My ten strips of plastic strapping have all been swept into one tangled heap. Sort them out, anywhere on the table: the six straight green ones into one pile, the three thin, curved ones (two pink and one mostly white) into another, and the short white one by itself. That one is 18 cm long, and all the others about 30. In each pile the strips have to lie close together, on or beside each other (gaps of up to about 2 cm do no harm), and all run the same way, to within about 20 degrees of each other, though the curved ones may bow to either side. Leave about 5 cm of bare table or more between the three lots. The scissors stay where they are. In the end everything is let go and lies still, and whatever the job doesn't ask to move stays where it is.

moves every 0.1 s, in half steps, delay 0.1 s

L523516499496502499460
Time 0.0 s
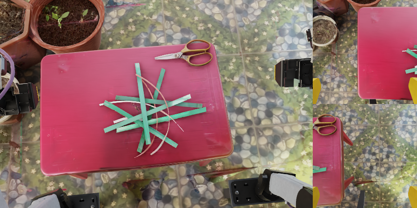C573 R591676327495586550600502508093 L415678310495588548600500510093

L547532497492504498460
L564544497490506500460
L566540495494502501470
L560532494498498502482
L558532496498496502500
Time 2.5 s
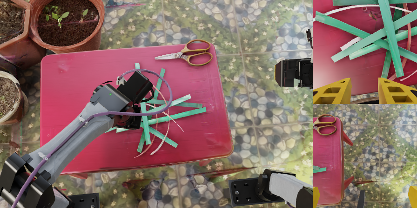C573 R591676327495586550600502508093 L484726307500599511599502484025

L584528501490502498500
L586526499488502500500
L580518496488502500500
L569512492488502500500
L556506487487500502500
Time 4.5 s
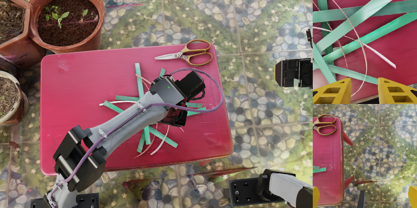C573 R591676327495586550600502508093 L513732309504600504597497477025

L488506481490500508500
L491504484493500507500
L494502489495500505500
L497500495
hold
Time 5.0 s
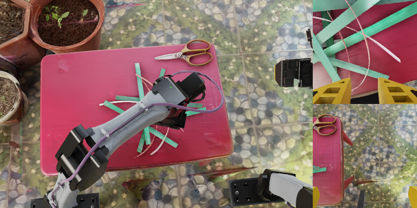C573 R591676327495586550600502508093 L512733306500600500597500478025

hold
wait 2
L504524499
L507544495
L507548495
L509556496
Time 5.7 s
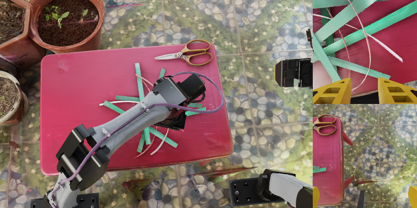C573 R591676327495586550600502508093 L511735305498600498598501478025

L513552498
L512548500505500495500
L514544501505500495500
L514536503505500495500
L511534504503500495500
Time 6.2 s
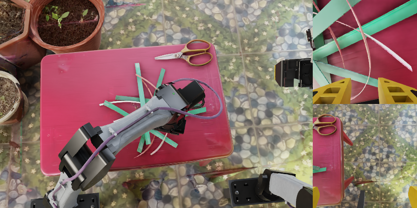C573 R591676327495586550600502508093 L512741304498600498597502478025

L507534504
L505534503
L505536503
L505532505
L505528503
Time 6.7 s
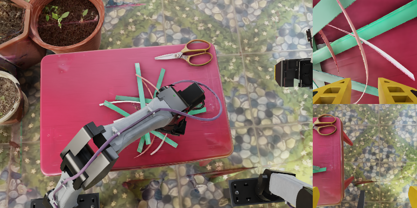C573 R591676327495586550600502508093 L512745304499600498597501478025

L504522503
L504518503
L504516503
L502516502
L502516502
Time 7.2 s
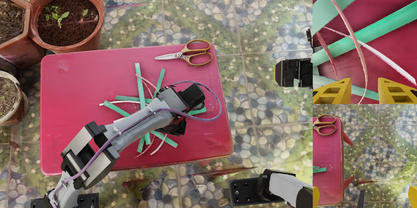C573 R591676327495586550600502508093 L513746304499600498598500478025

L502514502
L504508503
L504502503
hold
hold
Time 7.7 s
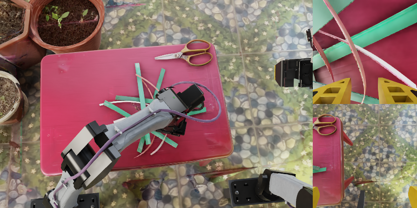C573 R591676327495586550600502508093 L513748304500600499598499478025

hold
hold
L498500498500500502476
L498500500500500502476
L498500500500500502493
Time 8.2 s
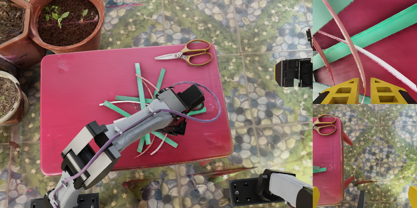C573 R591676327495586550600502508093 L513748304500600499598499478005

hold
hold
hold
L498472500
L500444500
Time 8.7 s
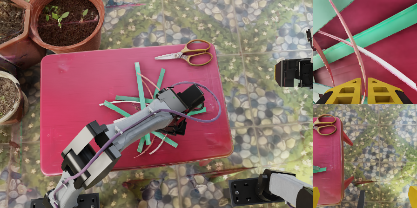C573 R591676327495586550600502508093 L513748304500600499598500478002

L500418502
L502402502
L495424497
L487448491
L486466489
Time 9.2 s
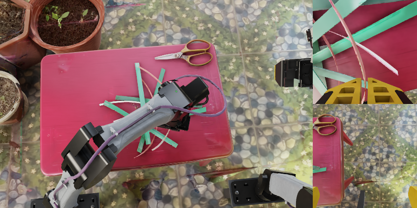C573 R591676327495586550600502508093 L515739305500600499598500478002

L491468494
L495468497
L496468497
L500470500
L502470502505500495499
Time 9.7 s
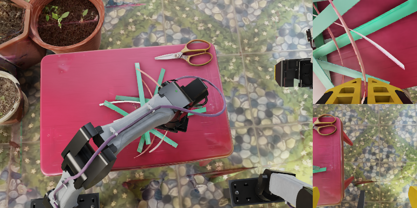C573 R591676327495586550600502508093 L513738304498600497597502478002

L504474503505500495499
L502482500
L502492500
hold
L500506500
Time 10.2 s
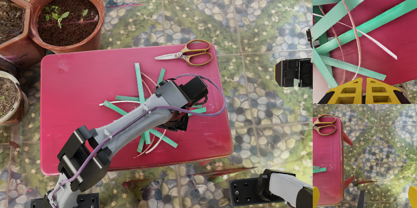C573 R591676327495586550600502508093 L513734305500600499598500478000

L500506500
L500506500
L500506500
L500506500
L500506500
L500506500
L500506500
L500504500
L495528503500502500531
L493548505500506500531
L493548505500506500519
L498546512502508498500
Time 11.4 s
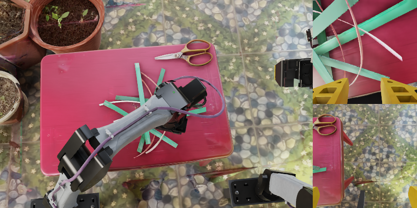C573 R591676327495586550600502508093 L512737303498600498597501478030

L503542517503510495500
L501546515503510496500
L500546512503510496500
L501538515503508496500
L499536514502506498500
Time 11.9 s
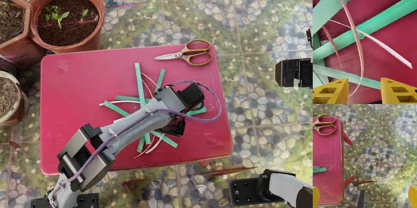C573 R591676327495586550600502508093 L512743303499600498597500474030

L501534515
L498538512
L496542509
L494542509
L496536509
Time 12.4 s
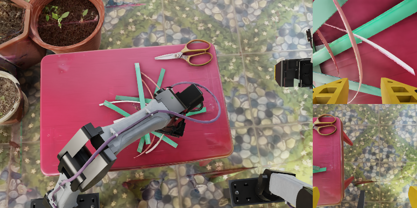C573 R591676327495586550600502508093 L512745303501600499596499474031

L496534511
L494532509
L494532509
L492532509
L492532509
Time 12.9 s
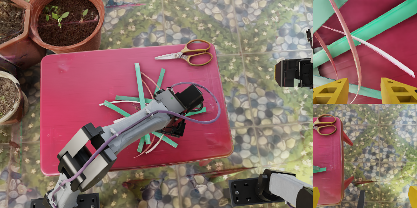C573 R591676327495586550600502508093 L513746304501600500596499473031

L493528507
L495518505
L499506504
hold
hold
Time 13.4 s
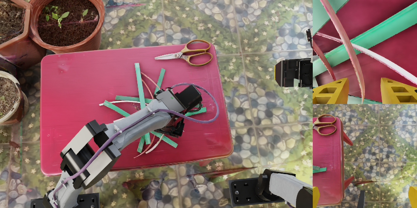C573 R591676327495586550600502508093 L512750304500600499596500472031

hold
hold
L498498502500500500469
L498498502500500500469
L498498500500500500490
L500498500
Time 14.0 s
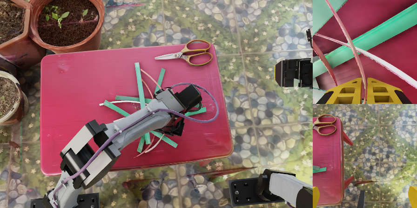C573 R591676327495586550600502508093 L512750305500600499596500472001

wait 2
L500470498
L500440498
L500412498
L502390498
L497408495
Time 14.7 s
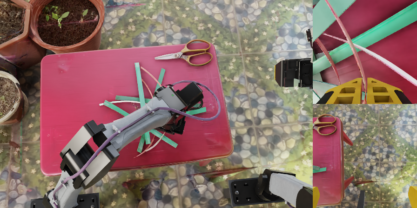C573 R591676327495586550600502508093 L513744306500600499596499472001

L490434490
L484454487
L490458490
L493458493
L495458495
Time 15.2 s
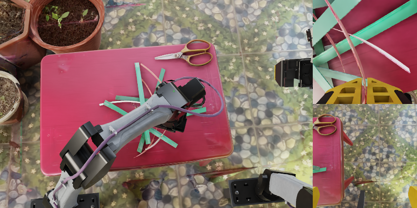C573 R591676327495586550600502508093 L512740305498600498596501472001

L499460496
L502470498
L502486500
hold
L500506498
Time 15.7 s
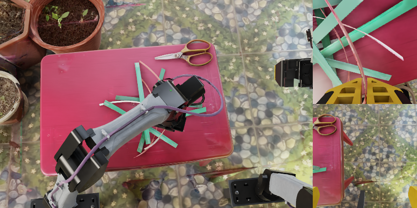C573 R591676327495586550600502508093 L512734305500600499596499472001

L502506498
L502506500
L502506500
L502506500
L502506500
L502506500
L502506500
L502506500
L474506497
L447508491
L421508486500502500500
L416496493
L424486501508504491500
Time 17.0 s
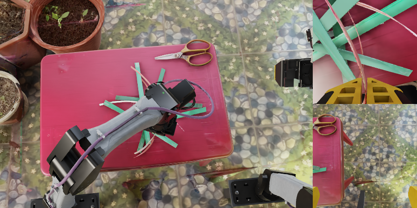C573 R591676327495586550600502508093 L502737301496600495596503472001

L431488500508506489500
L429496498508508491500
L425502495506508493500
L425502497506506493500
L425502495507506493500
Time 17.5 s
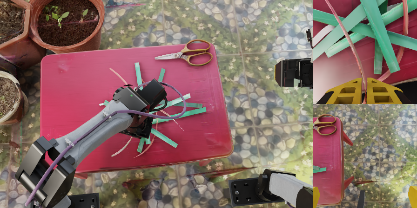C573 R591676327495586550600502508093 L485736299497600496596501472001

L425502495507508493500
L424502493507508495500
L424504495507508495500
L422506492507508495500
L422506492505510497500
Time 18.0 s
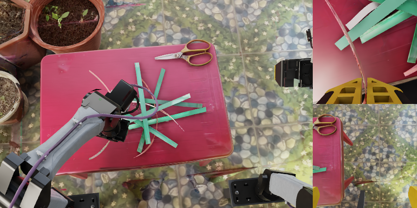C573 R591676327495586550600502508093 L469736297498600496596500471001

L422506492507510497500
L422508492507510497500
L419510488504512499500
L422518490504512499500
L433526490504512499500
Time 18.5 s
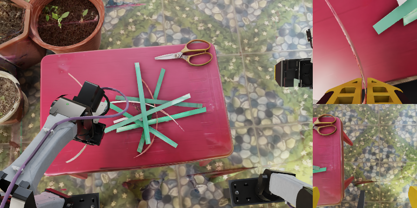C573 R591676327495586550600502508093 L452736294499600496596499471001

L453526492506512499500
L472532498507510497500
L483536505509510498500
L487540505509506498500
L491536506509504498500
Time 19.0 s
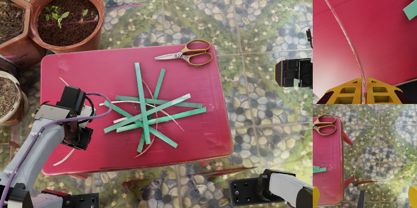C573 R591676327495586550600502508093 L444741292499600495594499467001

L492532509509502498500
L494526509506502499500
L494526507
L497528504
L496534499
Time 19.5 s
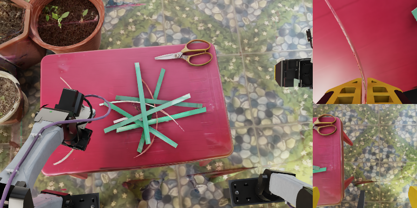C573 R591676327495586550600502508093 L443744293500600498594500466001

L496536499
L496530499
L496524501
L496518499
L496518499
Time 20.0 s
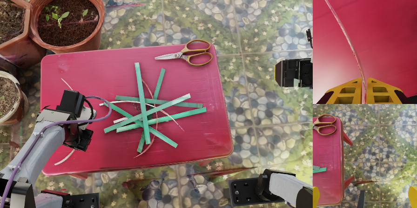C573 R591676327495586550600502508093 L443746293500600499594500466001

L496518497
L495518497
L496514497
L498508500
hold
